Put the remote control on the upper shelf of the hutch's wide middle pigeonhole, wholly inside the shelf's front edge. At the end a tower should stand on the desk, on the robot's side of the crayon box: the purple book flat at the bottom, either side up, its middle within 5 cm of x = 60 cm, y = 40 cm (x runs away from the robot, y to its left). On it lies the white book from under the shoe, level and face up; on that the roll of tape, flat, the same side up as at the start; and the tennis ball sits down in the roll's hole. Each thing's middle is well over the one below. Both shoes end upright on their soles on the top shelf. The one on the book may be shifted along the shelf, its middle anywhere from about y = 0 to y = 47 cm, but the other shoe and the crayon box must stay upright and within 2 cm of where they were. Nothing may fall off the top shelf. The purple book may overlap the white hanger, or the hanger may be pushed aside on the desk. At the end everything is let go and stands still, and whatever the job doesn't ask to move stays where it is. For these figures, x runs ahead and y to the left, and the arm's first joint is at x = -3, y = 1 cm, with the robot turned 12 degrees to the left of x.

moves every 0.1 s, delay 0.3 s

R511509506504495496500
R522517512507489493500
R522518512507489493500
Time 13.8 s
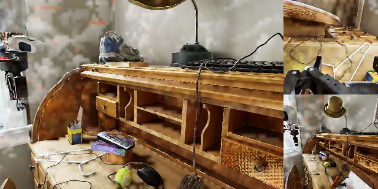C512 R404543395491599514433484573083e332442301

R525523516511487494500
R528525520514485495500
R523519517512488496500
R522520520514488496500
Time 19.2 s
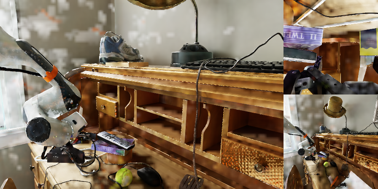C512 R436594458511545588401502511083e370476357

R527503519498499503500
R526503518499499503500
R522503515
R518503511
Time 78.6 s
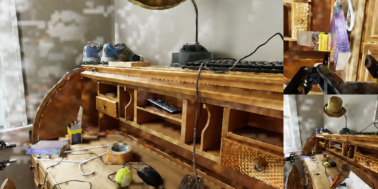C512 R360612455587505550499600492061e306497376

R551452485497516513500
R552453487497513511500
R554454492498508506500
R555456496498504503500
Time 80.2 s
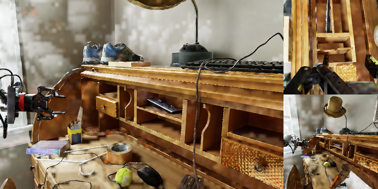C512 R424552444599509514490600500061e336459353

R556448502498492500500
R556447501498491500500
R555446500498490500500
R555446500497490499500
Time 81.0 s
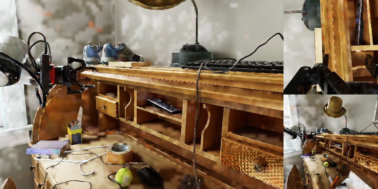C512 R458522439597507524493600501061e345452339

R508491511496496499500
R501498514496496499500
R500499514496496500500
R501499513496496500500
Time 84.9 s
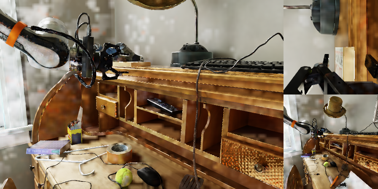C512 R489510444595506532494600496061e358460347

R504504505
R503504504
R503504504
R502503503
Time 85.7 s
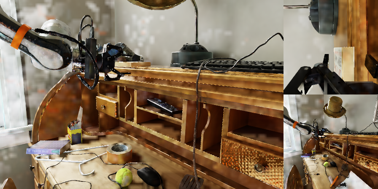C512 R491511446595507531494600497061e359462349

hold
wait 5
R499499499500500500460
R499499499500500500460
R499499499500500500460
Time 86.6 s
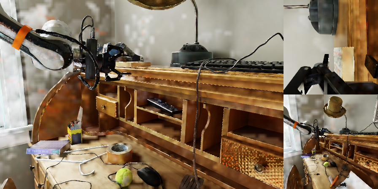C512 R491512446595507531494600498061e359462349

R499499499500500500460
R499499499500500500460
R500497499500500500470
R500502499499500500479
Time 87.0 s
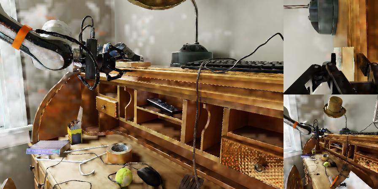C512 R491512446595507531493600498034e359462349

R500504500499500500480
R500504500499500500480
R500504500
R500504500
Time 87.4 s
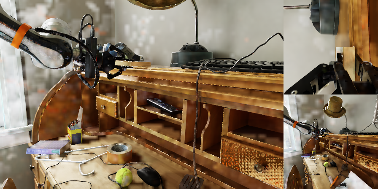C512 R491510446595507531494600498020e359461348

R500504500
R500504500
R493495491
R487486482
R476484472500501500490
R465482464
R458480459502502499490
R451484463506507498490
R446488468510511497490
R450492475511511497490
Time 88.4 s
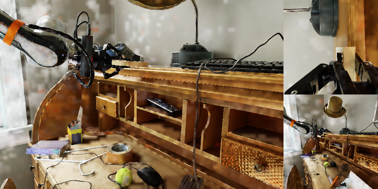C512 R487510441595508531492600497020e356458344

R450498480514514497490
R452501481516516497490
R463499483515514497490
R463501486514513496490
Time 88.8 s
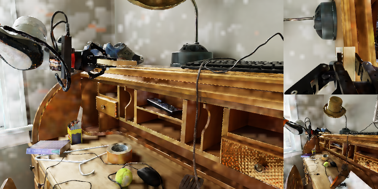C512 R474510435597505524494600503020e350452337

R463503487514512495490
R462504488514513495490
R460509493512511495490
R460513497509509495490
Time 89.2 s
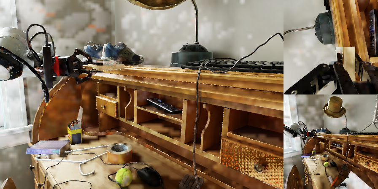C512 R462514433599501512497599514020e346451337

R462516500508507495490
R475509499506505496490
R477511501505503496490
R477513503503502496490
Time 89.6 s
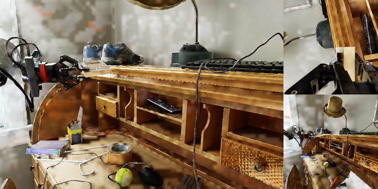C512 R451519432600499504500598522020e343451339

R472517505502502496490
R478511503502502497490
R476513505502501497490
R475514506502501497490
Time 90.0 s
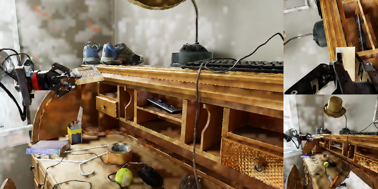C512 R441527434600498503502598522020e341453344

R472518507501500496490
R478511505502501496490
R476513506502501496490
R475514507501501496490
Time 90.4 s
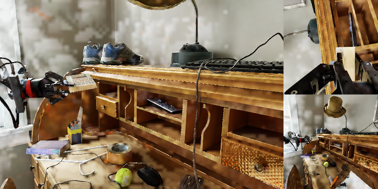C512 R434535436600498504501598519020e339456348

R472517509501500496490
R479509507502501496490
R478511508502501496490
R477513509502501496490
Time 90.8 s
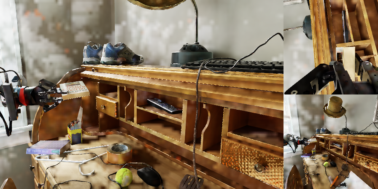C512 R426543439600498506501599516020e337458352

R473517512502500496490
R479510511503501496490
R479512512502501496490
R479514513502501496490
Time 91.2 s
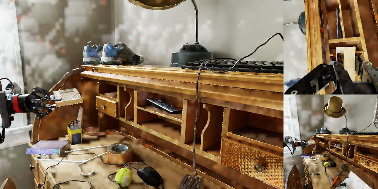C512 R418551440600498508501599513020e334461356

R476519514501500496490
R482512511502501496490
R482515511502501496490
R481518512502501497490
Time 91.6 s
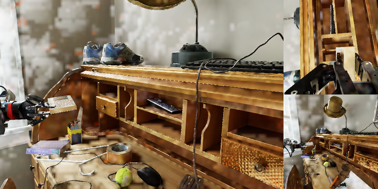C512 R411557443599499510500599510020e332465360

R479522513501500497490
R484514511502501497490
R484517511502501497490
R484520512502501497490
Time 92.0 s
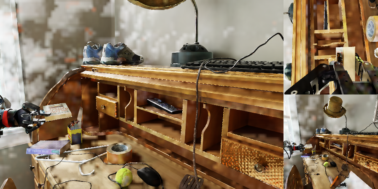C512 R405566445599500512499600506020e330469364

R482525513501500498490
R487516511502500497490
R486519511502500497490
R486521511502500497490
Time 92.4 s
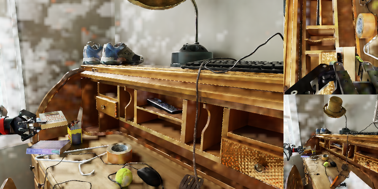C512 R398577447599502515498600502020e328475369

R485524512501500498490
R487518511502501498490
R492516510503501497490
R496513509504502497490
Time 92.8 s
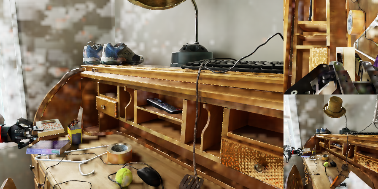C512 R393587449598504517497600498020e326481373

R499511508504502497490
R500508507505502497490
R500505507505502497490
R500502507505502497490
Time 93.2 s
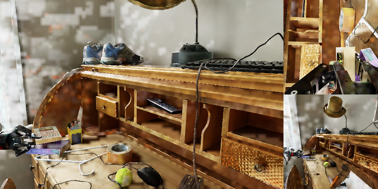C512 R390594450598505518496600496020e325487376

R500500507505501497490
R500499507505501497490
R500499506505501497490
R500499507505501497490
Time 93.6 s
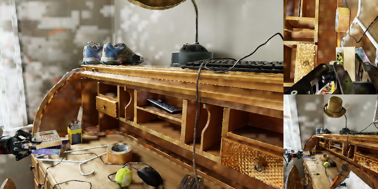C512 R390600450598505518496600495020e325491378

R500496507506501497490
R500493507506501497490
R500490507506501497490
R501489507505501496490
